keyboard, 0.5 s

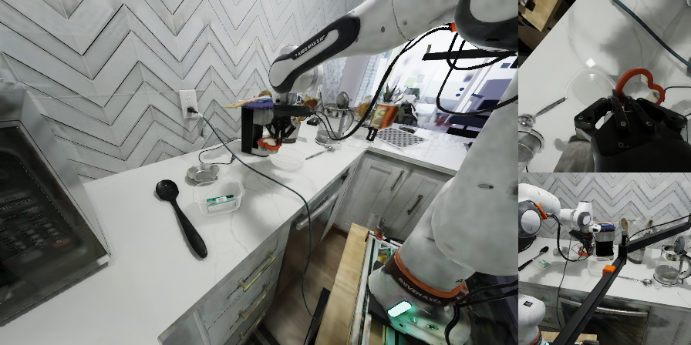R 105 284 706, 1 100 0, -99 1 -12, 12. Camera 409, 3 53 85, 100 -6 0

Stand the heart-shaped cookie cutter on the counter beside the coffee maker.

> a38 f34 s28 x12
